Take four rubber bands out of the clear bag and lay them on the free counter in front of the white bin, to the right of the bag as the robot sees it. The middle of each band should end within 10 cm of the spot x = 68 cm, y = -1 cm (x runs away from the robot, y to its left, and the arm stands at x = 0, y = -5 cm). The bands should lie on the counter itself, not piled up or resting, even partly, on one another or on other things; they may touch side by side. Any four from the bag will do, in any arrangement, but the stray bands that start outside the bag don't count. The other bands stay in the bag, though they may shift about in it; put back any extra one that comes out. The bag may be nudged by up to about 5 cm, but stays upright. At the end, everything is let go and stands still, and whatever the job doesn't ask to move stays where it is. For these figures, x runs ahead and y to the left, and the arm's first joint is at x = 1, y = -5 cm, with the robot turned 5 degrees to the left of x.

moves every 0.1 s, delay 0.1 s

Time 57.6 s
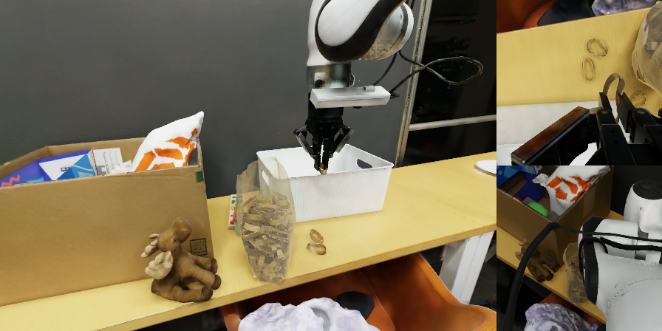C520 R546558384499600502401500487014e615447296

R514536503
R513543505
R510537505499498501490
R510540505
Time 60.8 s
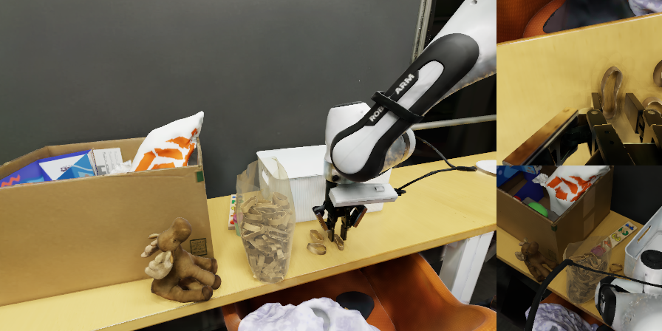C520 R558608387501600500401501489030e610470310

R497501500
R498499499
R499498499
R500498499
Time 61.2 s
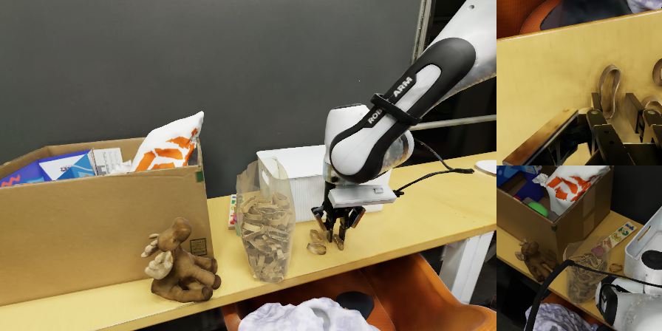C520 R557608387500600500401500488030e610471311

R501499498
R501499498
R501499499
R501499499
R501499499
R501499499
R501499499
R501499499
R501499499
R501499499
R501499499
R501499499
R501499499
R501499499
R501499499
R501499499
R501499499
R501490499
R501481499
R500464498
R500449496
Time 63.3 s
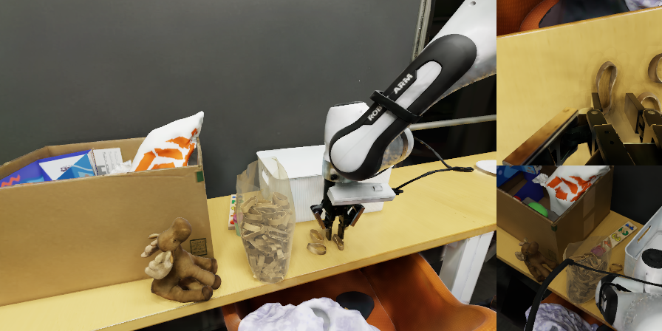C520 R556605388499600501401499488030e611468310

R496434494499504499500
R492424491499508499500
R487419489499514500500
R484419487499518500500
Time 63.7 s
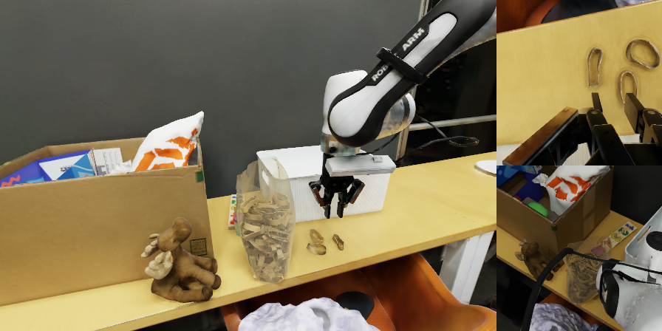C520 R554585389499600500400499494030e613458305

R482422486500520500500
R482424487500521499500
R477428488500522499500
R471431490500523499500
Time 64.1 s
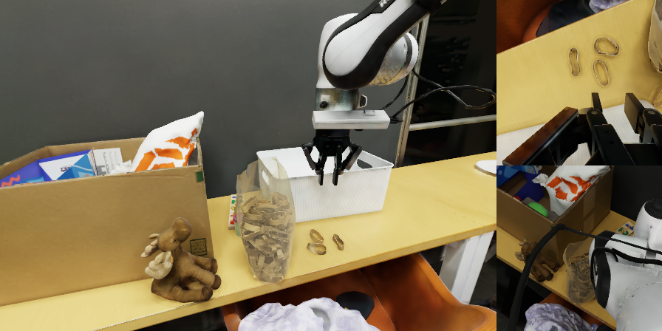C520 R547561385498600501401498513030e615449298

R457440490500524500500
R446449491500525500500
R443469492500522500500
R443485494501520499500
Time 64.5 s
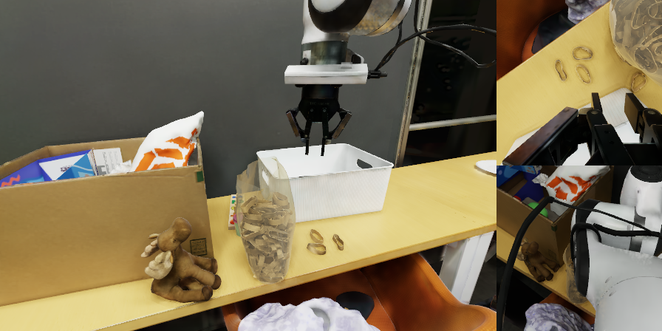C520 R535542380496600501406496534030e613446293

R445498497501517499500
R458507502500513499500
R458513504500513499500
R456515504500514499500
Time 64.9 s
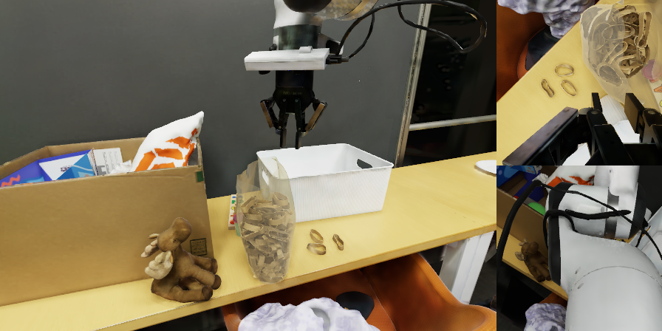C520 R522540376496600501412496546030e607450292

R451516503501516499500
R458514502501512499500
R462524503501509498500
R466533504500506498500
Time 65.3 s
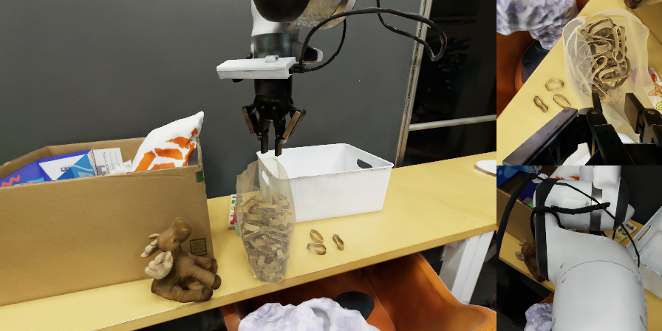C520 R511543375496600501417496556030e601458294

R471535506500505498500
R477539507500504498500
R483538507500503498500
R487535507500502498500
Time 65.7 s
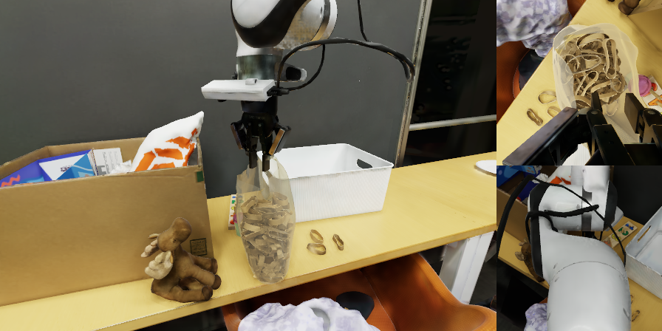C520 R506553375498600500419498558030e597466296

R489525506
R491520505
R492517504
R493516504
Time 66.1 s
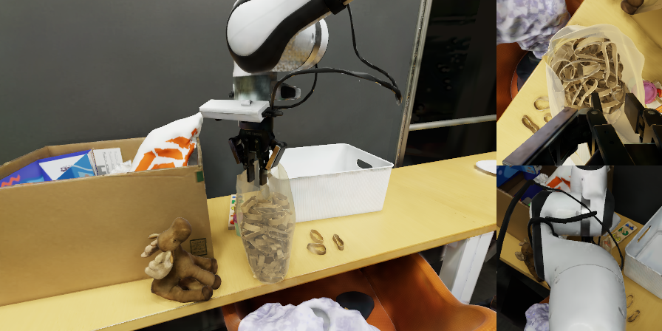C520 R505560375499600499418500558030e595472297

R492516504
R492515505
R492515505
R491515505
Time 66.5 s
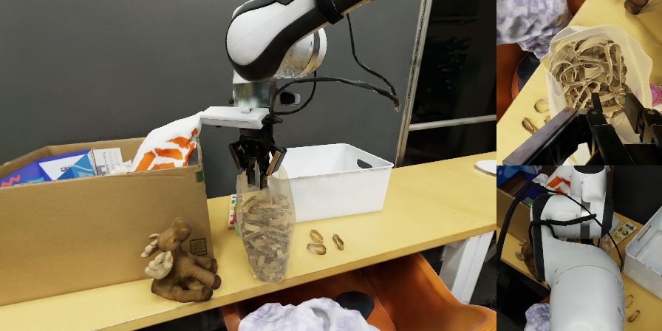C520 R506563375500600499418501558030e594473298

R491515506502502500500
R491513506502502501500
R491510506502502501500
R491508506502502501500
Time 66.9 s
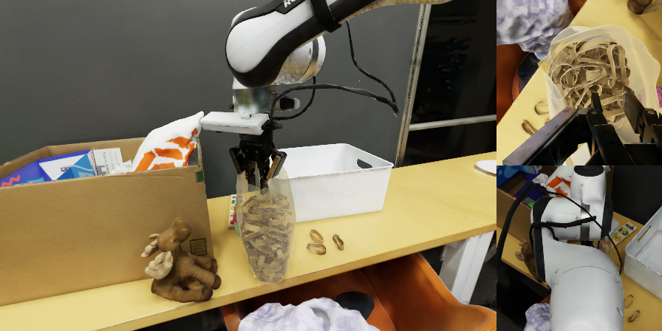C520 R506565375500600498418501558030e594475298

R491506507503502501500
R491506507503502501500
R491506506503502501500
R492506505
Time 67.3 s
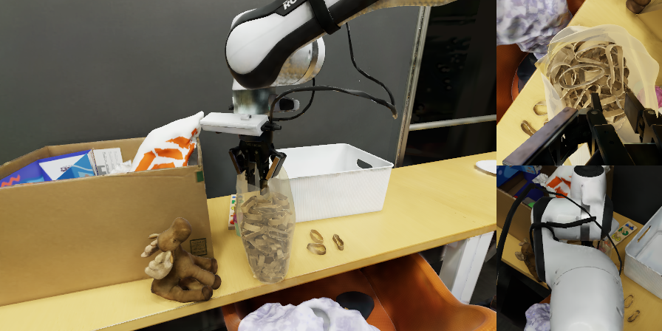C520 R505565375500600499419500559030e594476298

R493505503
R496503502
R498501501
hold
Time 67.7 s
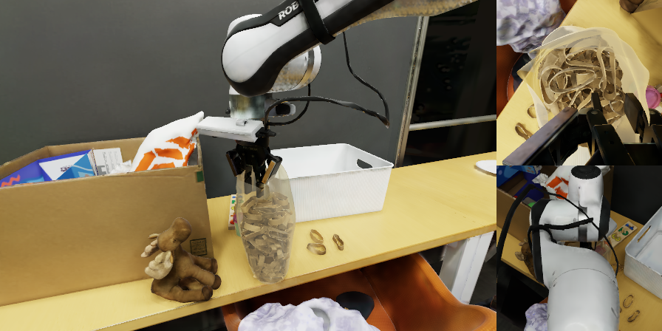C520 R503567376500600501419499559030e593478298

R501498500
R502498500
R502499499
R502499499
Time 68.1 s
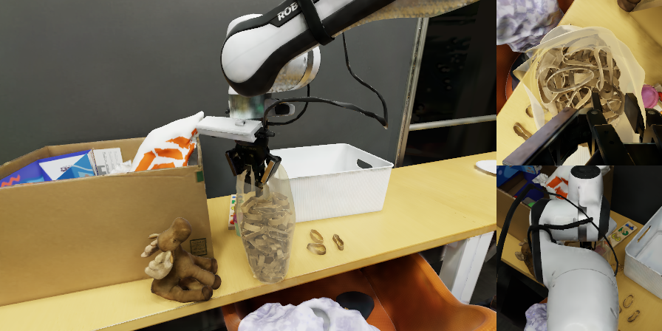C520 R503567377499600501420499560030e593478298

R502499499
R502499499
R502499499
R502499499
R502499499
R502499499
R502499498
R501499498
R501499498
R501499498
R502501498
R502503497
R502505497499500499500
R502506497
R502506497
R502507497499500499500
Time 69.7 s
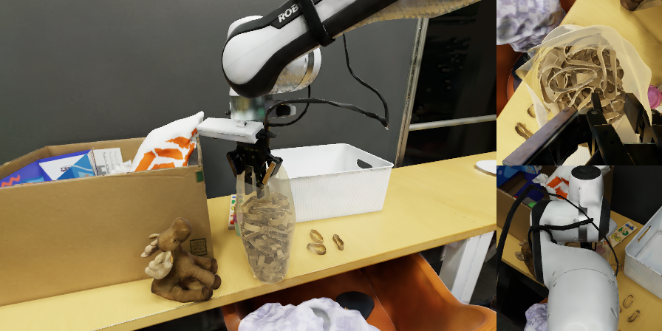C520 R504568376500600501420500560030e593478298

R501508497
R501508498
R500508498
R500507499499500500500
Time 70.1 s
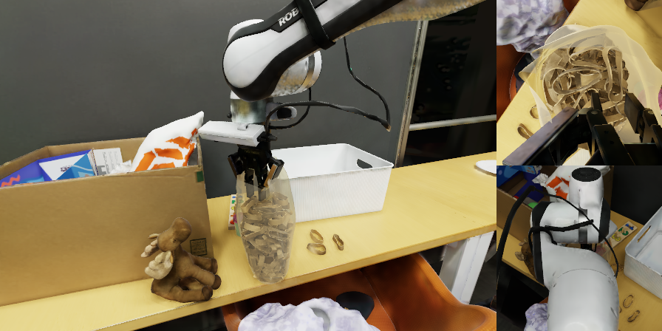C520 R505569375501600500420501560030e593478298

R498505499
R498504500
R498503500500500500471
R498503501500500500471
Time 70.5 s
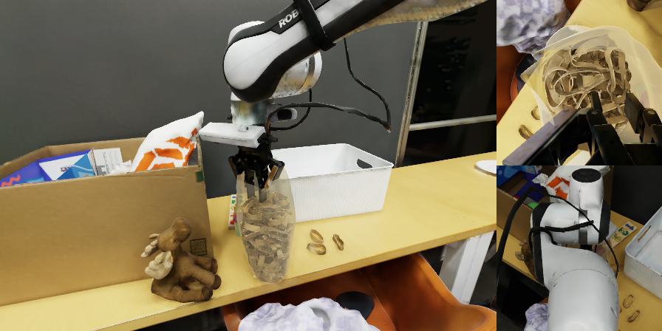C520 R505570375501600499420501560027e593478298

R498503501500500500473
R498503501500500500483
R498497501500500500489
R497490501500500500489
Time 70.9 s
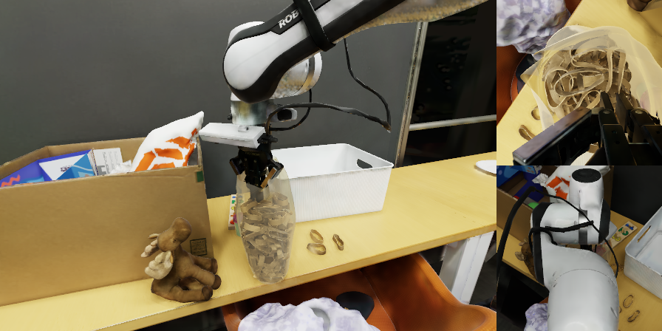C520 R505569375501600499420501560012e593478298

R498477501500500500489
R500464501
R503448500501500502490
R507436499503500503490
R511433497503500504490
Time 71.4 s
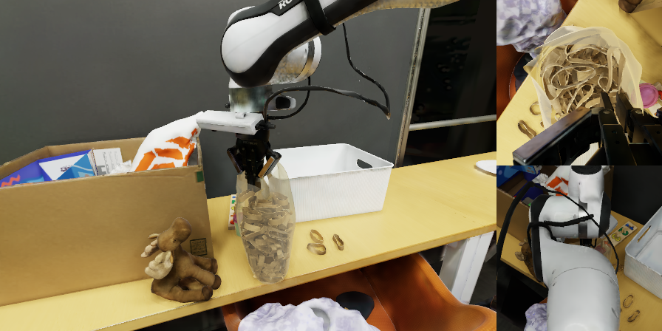C520 R503559377498600501420498560012e594474297

R516436493503500504490
R516457492
R514476492
R511493494
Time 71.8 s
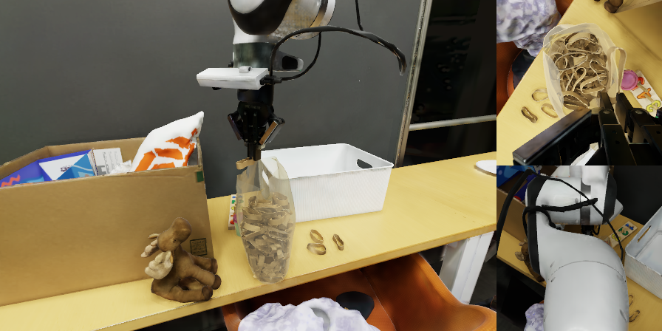C520 R505543376495600504421494560012e597464295

R508501496
R505502497
R504500498
R504497498
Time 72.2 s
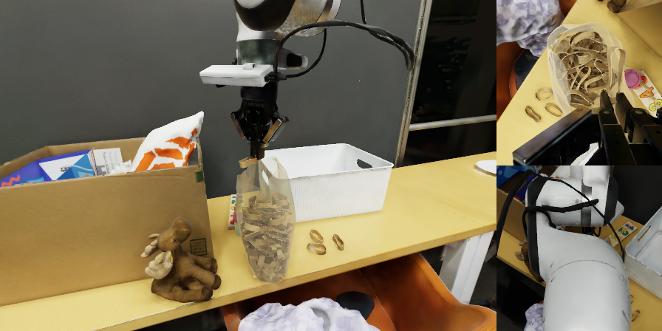C520 R506545376495600504421494560012e599461294

R504495498
R503496498
R501498499
hold
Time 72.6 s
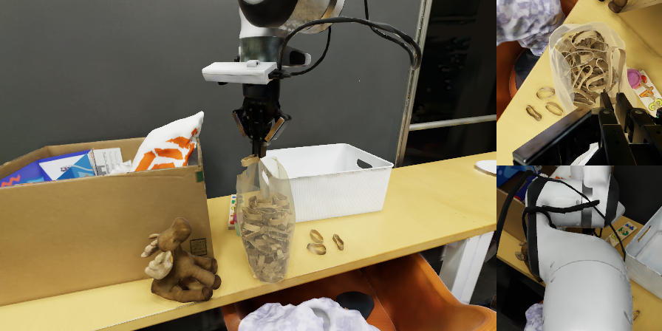C520 R507543375494600504420493560012e599459293

R499502501
R499503502
R499502502
R499501503
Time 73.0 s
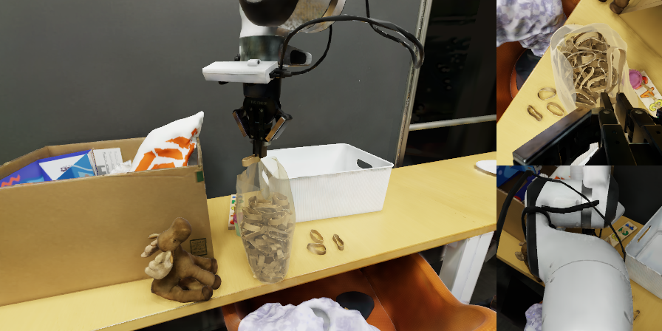C520 R507543375495600504420493560012e600459293

R499501503
R499501503
R499501503
R499501502
R498501502
R498501502
R498501502
R498500502
R498500502
hold
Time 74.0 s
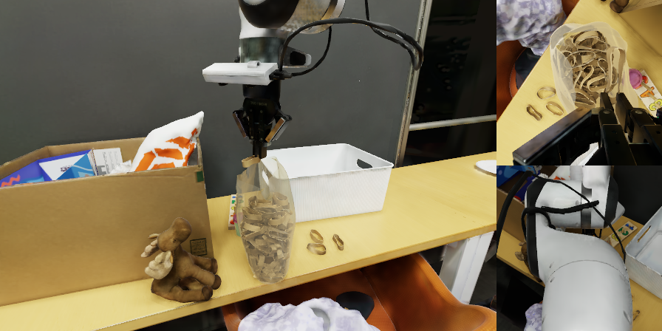C520 R507543375495600504420493559012e599459293

hold
hold
hold
hold
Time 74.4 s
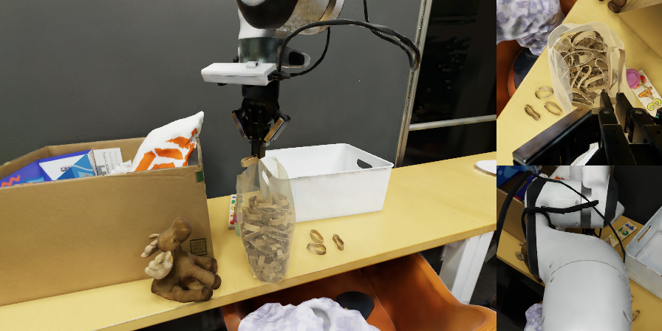C520 R506543375494600504420493559012e599460293

R502499499
R516499503500498499490
R530498507500496499490
R543498510499494498490
R552497510498493499490
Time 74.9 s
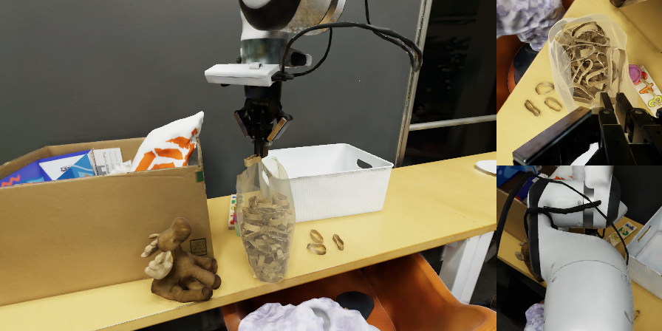C520 R511544378496600505419494558012e601459294

R556496509498493500490
R543495502499494500490
R542499499499494500490
R542504497499493500490
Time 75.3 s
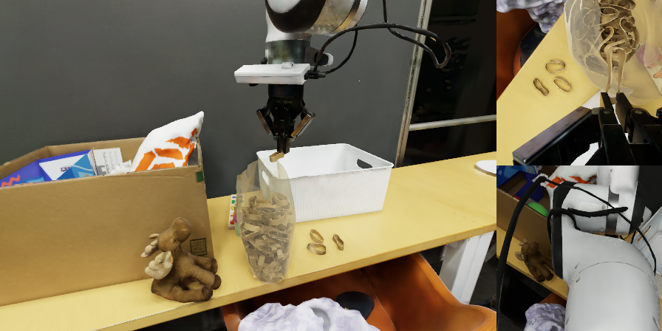C520 R523544384497600504416495554012e605454295

R547508499498492500490
R541507498498493501490
R541512499499493501490
R540517498499492501490
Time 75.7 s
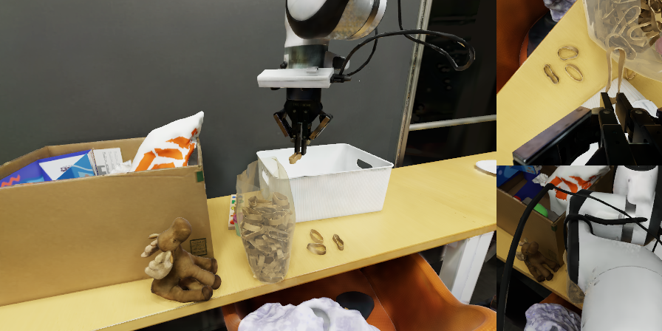C520 R534547387498600503413497549012e609451296

R541522498499491501490
R533518496498493501490
R532522496498493501490
R529525496499493501490
